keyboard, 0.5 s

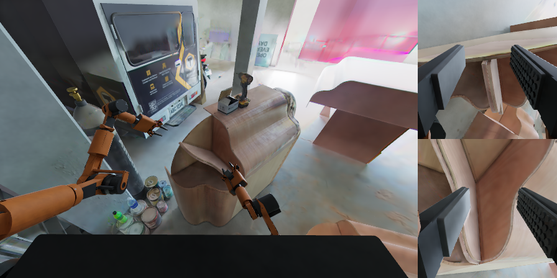R 107 657 477, -13 44 89, 71 -59 40, 44. L -285 576 690, 45 76 47, 70 -62 34, 44. Base. Camera 835, 1 68 74, 100 -1 0

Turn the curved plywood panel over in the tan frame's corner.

R> a31 f8 w31 i4 q7 l7 x4 L> d30 f14 w31 k6 q3 l9 x3
